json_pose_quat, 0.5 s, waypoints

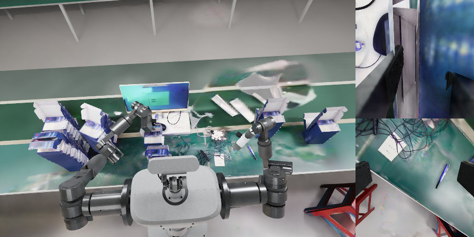R 391 -432 319, 21 0 -98, 63 -77 14, 94. L 615 139 202, 6 -25 -97, -100 2 -6, 28. Camera -178 -5 1556, 53 -3 -85, -6 -100 -1
{"right": {"position": [0.391, -0.432, 0.319], "rotation": [0.037, 0.934, 0.341, 0.101], "gripper": 0.094}, "left": {"position": [0.615, 0.139, 0.202], "rotation": [0.066, 0.692, -0.710, 0.109], "gripper": 0.028}}

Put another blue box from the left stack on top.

{"right": {"rotation": [0.037, 0.934, 0.341, 0.102], "gripper": 0.093}, "left": {"position": [0.646, 0.135, 0.215], "rotation": [0.037, 0.688, -0.712, 0.136], "gripper": 0.038}}
